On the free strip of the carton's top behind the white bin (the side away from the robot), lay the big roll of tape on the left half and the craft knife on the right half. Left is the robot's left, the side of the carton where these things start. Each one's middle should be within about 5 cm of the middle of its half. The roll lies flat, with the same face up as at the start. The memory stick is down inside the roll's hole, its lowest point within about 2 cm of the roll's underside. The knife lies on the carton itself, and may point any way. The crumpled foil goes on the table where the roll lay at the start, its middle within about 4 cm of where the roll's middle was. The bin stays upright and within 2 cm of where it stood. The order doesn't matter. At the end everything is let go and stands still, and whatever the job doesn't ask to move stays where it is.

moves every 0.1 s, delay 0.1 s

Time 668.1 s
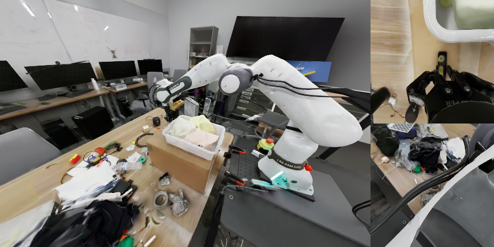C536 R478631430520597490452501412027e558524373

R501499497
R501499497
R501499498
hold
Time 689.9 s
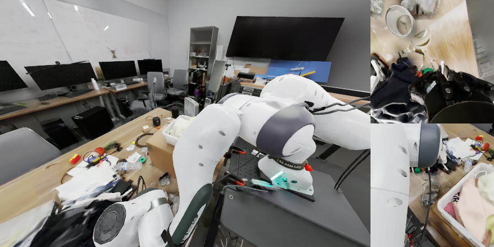C536 R459668271500600500552500415014e546533310

R506466552501519499490
R508473537501515500490
R507474535500514500490
R506473536500515500490
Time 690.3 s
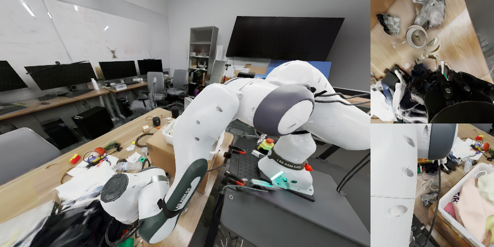C536 R457661284500600500539500408013e546525316

R504471541500517500490
R504475536500514500490
R504474537501514500490
R505473538501515499490
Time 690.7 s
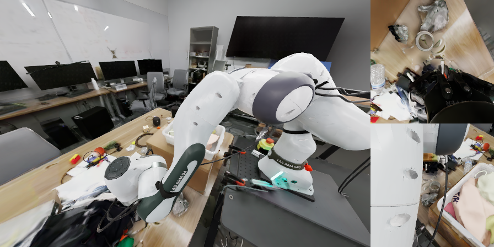C536 R454656294499600500528500404013e547520320

R505471541501517499490
R506474534500514499490
R505474536500515499490
R505473538500515499490
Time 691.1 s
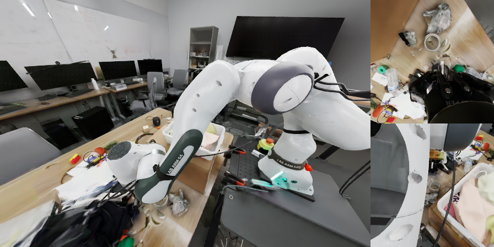C536 R452650305500600500516500401013e548516323

R504472542501517499490
R505475535501514499490
R505475535501515499490
R505474536500515499490
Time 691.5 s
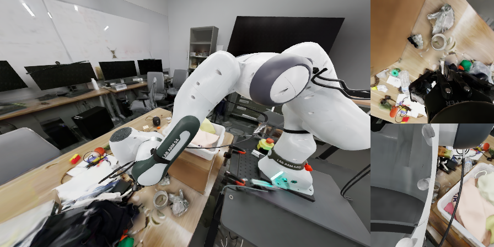C536 R450644316500600500503500400013e549513327

R504473540500517499490
R505476534500514499490
R503475536501515500490
R502474536501516500490
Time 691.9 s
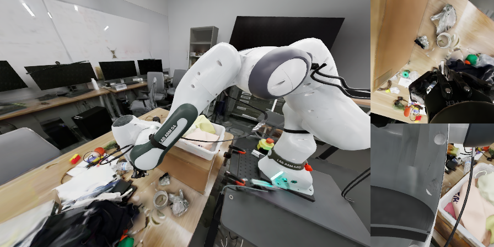C536 R449638326500600500491500400013e551510330

R501473539501517499490
R502477533500514499490
R501476535500514499490
R500477538500516500490
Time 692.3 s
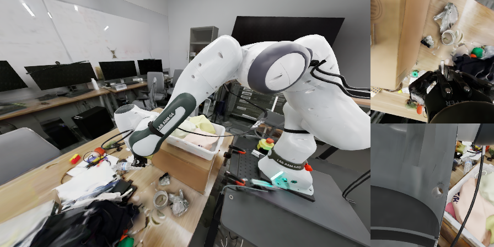C536 R448632336500600500479500402013e552508333

R500475542500517500490
R501479535500514500490
R503480537500513499490
R505481539500513499490
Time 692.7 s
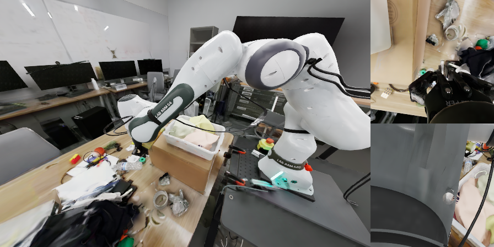C536 R447627348500600500467500405013e553507337

R506480543500514499490
R506483536500512500490
R509484538500510500490
R512485539500509500490
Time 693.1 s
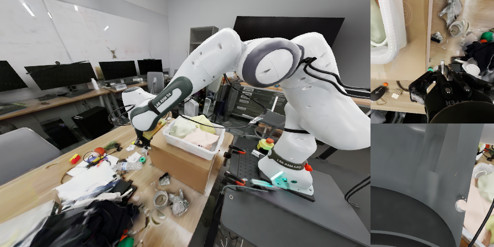C536 R447623359500600500459500409013e554506340

R515485543500509499490
R514487536500507499490
R516488537500505499490
R518489539
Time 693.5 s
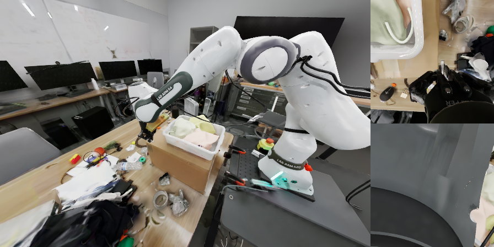C536 R449620371500600501453501412013e555505344

R520489543
R519490536
R520497536
R521502534
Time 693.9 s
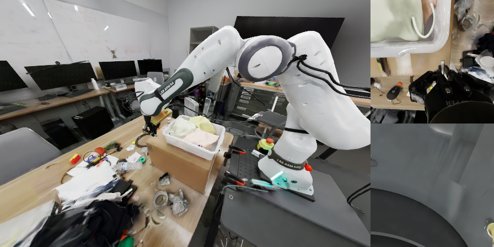C536 R452619381500600501452501412013e556504348

R519504526
R515512518
R511518511
R508521507
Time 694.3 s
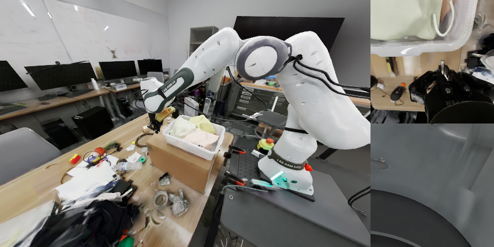C536 R456621389502600500452501412013e557505351

R504519505
R503518505
R502515505
R501513505
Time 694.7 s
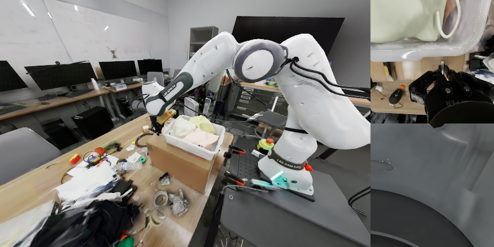C536 R457626389502600500452501412013e556506351

R501513505
R501512505
R501513505
R501512505
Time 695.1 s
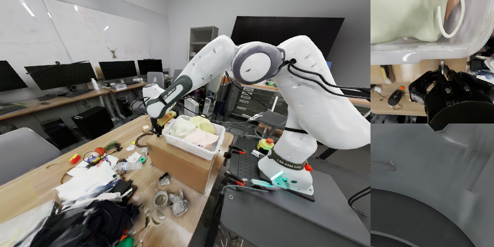C536 R457629389502600500452501412013e555507351

R501509505
R501506505
R500504505
R500503505
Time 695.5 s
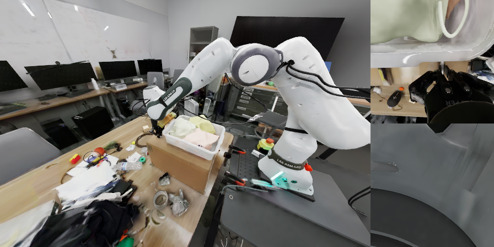C536 R457631389502600500452501412013e555508352

R501502504
R502502503
hold
hold
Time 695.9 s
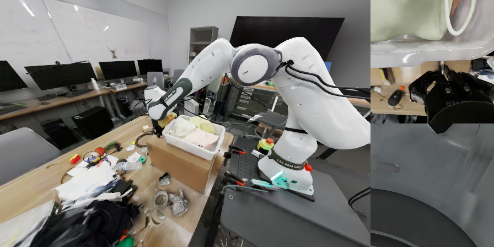C536 R457631391501600500452501412013e555508352

hold
hold
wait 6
R501499499500500500515
R501499499500500500515
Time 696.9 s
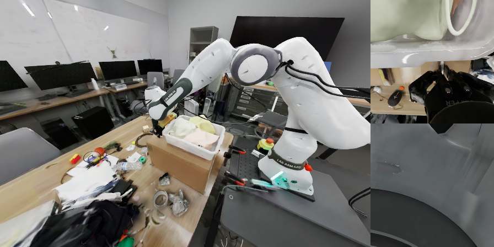C536 R457631391500600500452500412013e555508353

R501499499500500500515
R501500499500500500507
hold
hold
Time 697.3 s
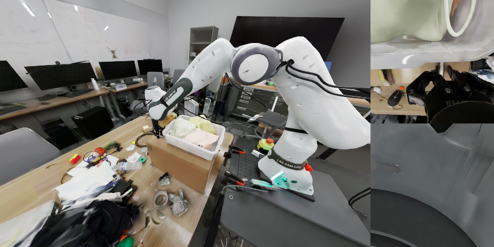C536 R458631390500600500452500412029e555508352

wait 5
R500488500
R500476500
R497460488
R496449476
R495460463
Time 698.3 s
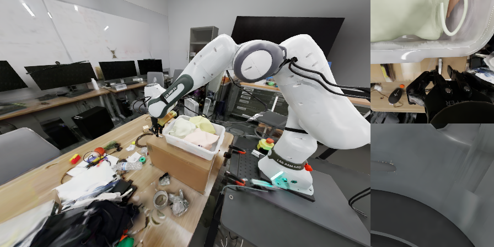C536 R456624388499600500453499412029e557505351

R495476454
R495493450501502497500
R498503462501503497500
R497506465502503497513
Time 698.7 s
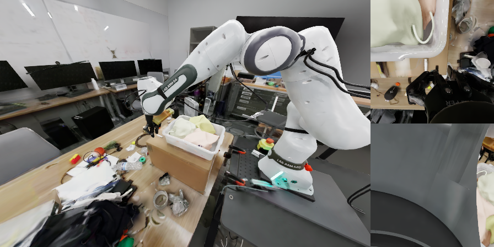C536 R453618373499600498454498411029e558500346

R495506467502503498513
R492505463503503498511
R492504470503503499500
R493510469503503499500
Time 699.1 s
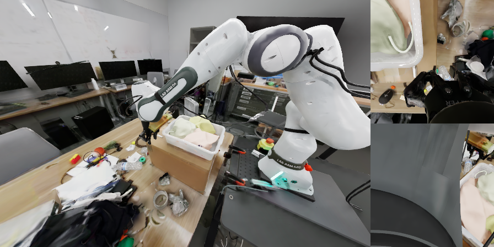C536 R453619363500600498454498411042e558500342

R494515469503503499500
R494520466503503500500
R493519474503502500500
R495525475504502500500
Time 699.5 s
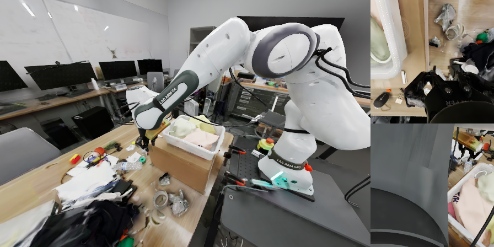C536 R452622352501600497454498411042e557501338

R497530477504502500500
R499535475504503500500
R498531480503503500500
R499532479503503501500
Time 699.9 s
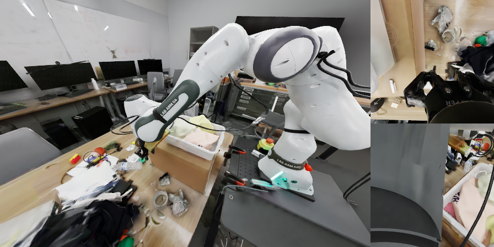C536 R454630342501600498454499411042e555503335

R499534479503502501500
R501537476503502501500
R500531481503502500500
R499533479503503500500
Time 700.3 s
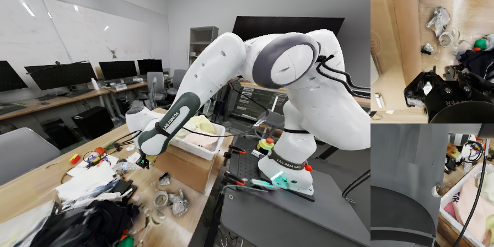C536 R457639334501600497454498411042e553506332

R499534478503503501500
R500537475503503501500
R499532480504502501500
R499534479504502501500
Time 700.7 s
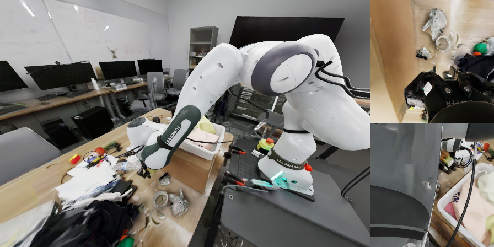C536 R459648326501600497453498411042e551509329

R499535478503502501500
R500538476503502501500
R499533481503502501500
R499534480503502501500
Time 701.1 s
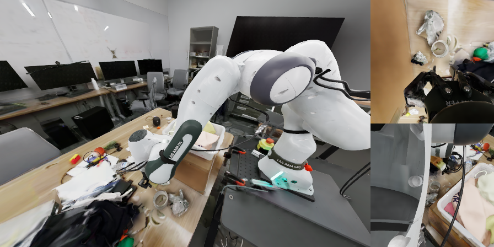C536 R461656318501600498454499411042e549514325

R498535478503502501500
R497535477503503501500
R496533479503503501500
R494530482503502501500
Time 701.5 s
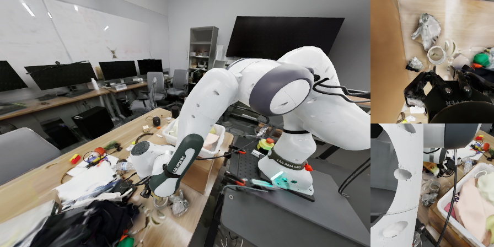C536 R465664311502600498453499412042e548518321

R492527486503502501500
R490523490503502502500
R489520492503502502500
R489518494503502502500
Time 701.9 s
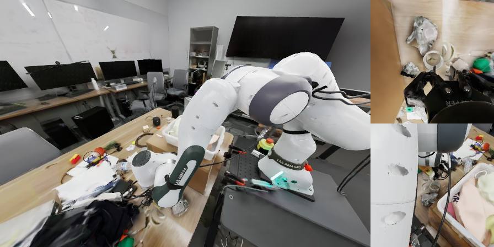C536 R466670306502600498454499411042e547522319

R489516495503502501500
R489516495503502501500
R490515495503502501500
R490516495503502501500
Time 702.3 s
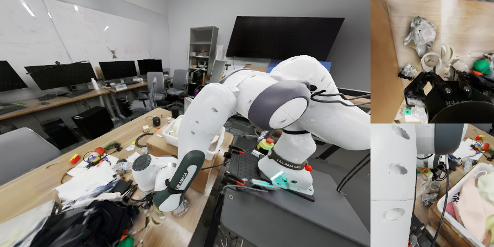C536 R466672304502600498454499411042e546524318

R490514497503502501500
R489512499503502502500
R489510500503502502500
R489509501503502501500
